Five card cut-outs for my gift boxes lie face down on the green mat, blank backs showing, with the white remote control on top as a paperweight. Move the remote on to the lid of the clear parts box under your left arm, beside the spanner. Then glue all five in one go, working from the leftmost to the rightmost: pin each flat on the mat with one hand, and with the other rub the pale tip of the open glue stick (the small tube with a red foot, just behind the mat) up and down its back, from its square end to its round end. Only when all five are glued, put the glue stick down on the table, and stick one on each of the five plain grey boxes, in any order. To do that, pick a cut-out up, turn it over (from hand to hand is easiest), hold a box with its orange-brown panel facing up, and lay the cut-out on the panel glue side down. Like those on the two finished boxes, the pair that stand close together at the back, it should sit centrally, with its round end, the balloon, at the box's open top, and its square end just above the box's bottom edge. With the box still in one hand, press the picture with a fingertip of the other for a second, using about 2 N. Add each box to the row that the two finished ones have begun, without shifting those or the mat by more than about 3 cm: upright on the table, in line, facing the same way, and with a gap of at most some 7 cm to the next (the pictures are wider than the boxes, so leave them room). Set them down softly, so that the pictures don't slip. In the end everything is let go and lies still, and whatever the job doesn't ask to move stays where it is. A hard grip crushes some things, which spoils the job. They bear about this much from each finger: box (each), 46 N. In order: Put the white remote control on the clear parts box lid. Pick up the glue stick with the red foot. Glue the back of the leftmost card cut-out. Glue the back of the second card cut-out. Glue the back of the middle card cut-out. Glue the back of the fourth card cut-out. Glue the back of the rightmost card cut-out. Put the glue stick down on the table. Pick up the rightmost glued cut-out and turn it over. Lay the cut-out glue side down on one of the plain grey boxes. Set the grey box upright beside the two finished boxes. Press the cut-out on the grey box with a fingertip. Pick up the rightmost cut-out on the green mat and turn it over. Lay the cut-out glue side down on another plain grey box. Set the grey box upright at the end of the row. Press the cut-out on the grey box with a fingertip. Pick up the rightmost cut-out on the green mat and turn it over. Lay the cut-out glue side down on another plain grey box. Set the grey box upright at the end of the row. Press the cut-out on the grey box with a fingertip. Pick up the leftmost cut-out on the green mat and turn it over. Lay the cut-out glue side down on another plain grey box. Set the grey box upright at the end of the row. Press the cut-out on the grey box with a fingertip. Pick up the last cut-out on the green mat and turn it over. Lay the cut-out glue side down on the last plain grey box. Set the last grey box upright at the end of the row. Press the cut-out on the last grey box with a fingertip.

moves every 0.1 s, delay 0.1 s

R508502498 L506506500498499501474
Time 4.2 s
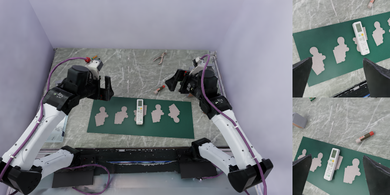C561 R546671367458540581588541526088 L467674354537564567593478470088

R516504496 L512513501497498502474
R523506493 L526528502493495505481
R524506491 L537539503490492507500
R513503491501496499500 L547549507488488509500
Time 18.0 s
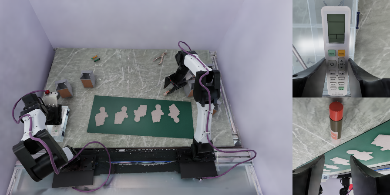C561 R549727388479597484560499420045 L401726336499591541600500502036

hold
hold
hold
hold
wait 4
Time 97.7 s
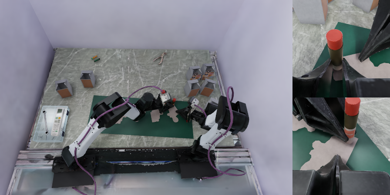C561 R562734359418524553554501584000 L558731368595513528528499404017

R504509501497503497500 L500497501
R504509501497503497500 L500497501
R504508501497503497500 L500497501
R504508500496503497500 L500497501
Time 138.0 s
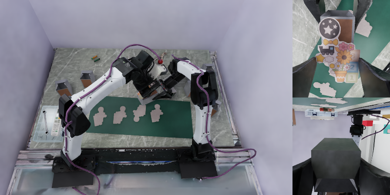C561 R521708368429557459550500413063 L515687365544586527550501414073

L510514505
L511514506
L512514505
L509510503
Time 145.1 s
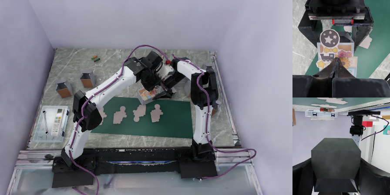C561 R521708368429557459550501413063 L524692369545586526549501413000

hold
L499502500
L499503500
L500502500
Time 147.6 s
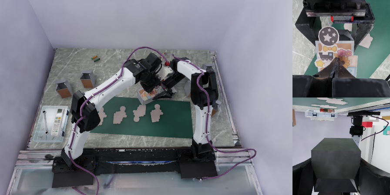C561 R521708368429558460550501413063 L523694369544586526549501413000

hold
hold
hold
hold
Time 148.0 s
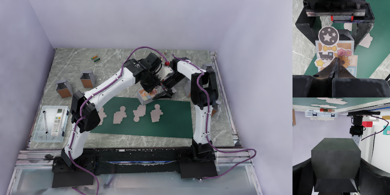C561 R521708368429557459550501413063 L523694369544586526549501413000

hold
L501502501
L502502502
L502502501
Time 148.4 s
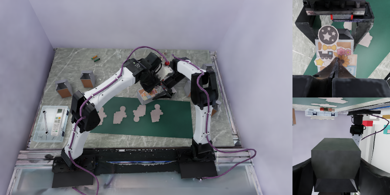C561 R521708368428557459550500413063 L523693368543586525549501413000

L501502501
L501502501
L501502501
L501502501
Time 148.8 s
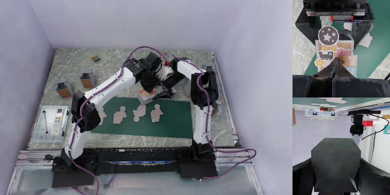C561 R521708368428557459550500413063 L523693369543586525549501413000

L501503501
L501503501
L501503501
L501503501
L501503500
L500503500
L499503499
L499502499
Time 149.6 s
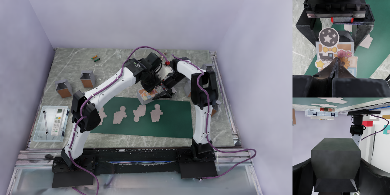C561 R521708368429557459550501413063 L524694369544586526549501413000

L499502499
hold
L498501499
hold
hold
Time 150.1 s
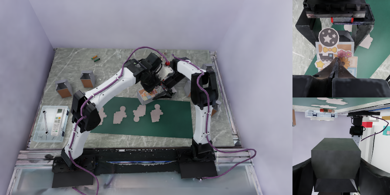C561 R521708368429558460550501413063 L524694369544586526549501413000

L498500499
L498500499
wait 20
L504494500
L508488501
L511480503
R501503501 L515478504
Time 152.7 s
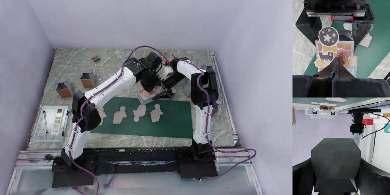C561 R521707368428556459549500413063 L523693368543587525549501413000

R505506506508496495490 L508476503502500498500
R509507510512494493490 L498476500502500497500
R516507519520489489490 L495481499502500497500
R523509524526484484490 L500481503504500495500
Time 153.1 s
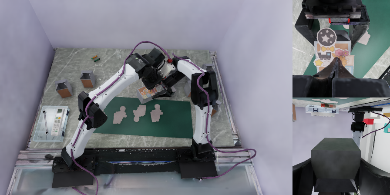C561 R520705370428556460550504414063 L524689368540589523549500413000

R531512531533479479490 L504479504505500494500
R538516535536476475490 L505479505505500493500
R543520538538475473490 L506480506506500493500
R547522540539474470490 L507480506506500493500
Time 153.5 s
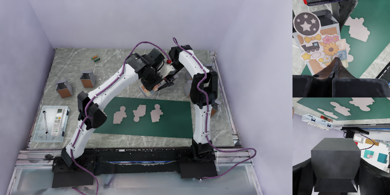C561 R525701379441576472565525428063 L523689367539589522549500413000

R549523543540474470490 L504476505506500493500
R550522547541474469490 L502474504505500494500
R549520551543474469490 L495474500502499492500
R548514557547474470490 L489474497498498490500
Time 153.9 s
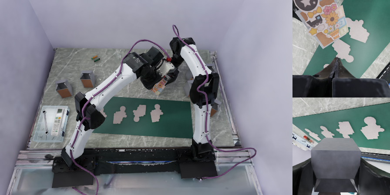C561 R535703387462592490584530455063 L523685368542587525549501413000

R547505562551474471490 L483477494491494482540
R546496564553474472490 L483479494487491473540
R546493567552475474490 L486486495481487463540
R545494570551477475490 L493488499478485455540
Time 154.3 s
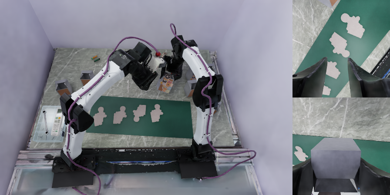C561 R545706397479596517597523489063 L513680366551583521555488418039

R546502567543483478490 L500487502476485449540
R550506565537488481490 L504484504476485446532
R549508559529494486490 L505480503476486445511
R547509551523498489490 L503476503477486445505
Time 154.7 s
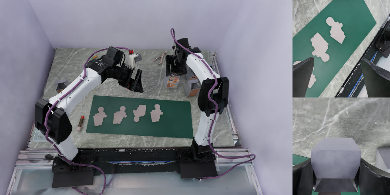C561 R555711407485590541598510514063 L504683365576563518559446440084

R539505542519500491490 L501471503480488447500
R530505535515501492490 L499468504483489450500
R521504528512501493490 L500466504488492458500
R514503523510501494490 L499467503492494465500
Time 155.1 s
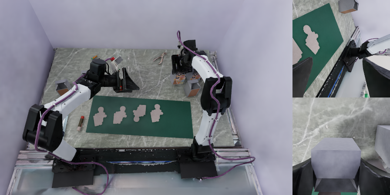C561 R564713414487586549598505517063 L500684365592531525538413467086

R512504520509502495490 L501469502497498475500
R512505518508503495490 L503471501501501484500
R512505517507503495490 L504478501503502491500
R512504517507503495490 L503489500502503495500
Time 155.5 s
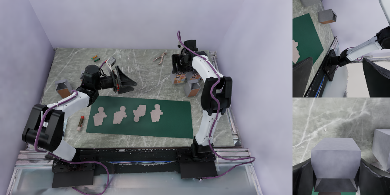C561 R565713415487585551598504518063 L500678366595512529519405475086

R511503517507503495490 L502494499501502497500
R509503515506503496490 L502496499501502498500
R506502512504503497490 L501499500
R503501508503502498490
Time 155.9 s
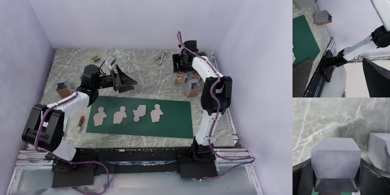C561 R567714417489583554598501517063 L500676366595508529516405473086

R501499505 L501502501
R500497502 L501503502
R499498500 L501504502
R499499499 L501504502
